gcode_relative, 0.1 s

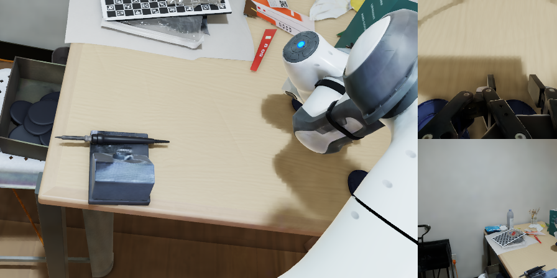R 426 -544 22, -17 -64 -75, -97 24 2, 43. Camera 39 193 867, 42 -40 -82, -34 -90 26

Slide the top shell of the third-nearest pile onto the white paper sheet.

G91 G1 X0.3 Y0.0 Z0.5
